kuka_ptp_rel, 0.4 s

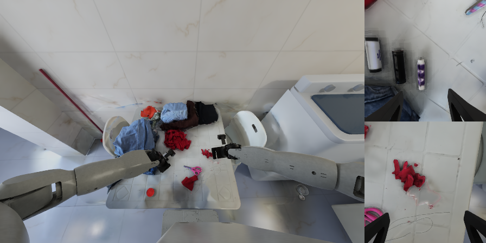R joints -46 -52 90 103 -104 -21 -49, 482 -177 153, 37 6 -93, 14 -99 -1, 89. L joints 41 52 -90 -96 58 45 -5, 423 188 77, 12 -17 -98, -78 -63 2, 55. Torso joints -135. Base. Camera 161 61 930, 59 1 -81, 0 -100 -1

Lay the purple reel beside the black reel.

R: GRIP(90.0)
L: PTP_REL {A1 0.97, A2 11.31, A3 1.44, A4 -12.63, A5 0.88, A6 -0.11, A7 -0.02}
L: GRIP(90.0)
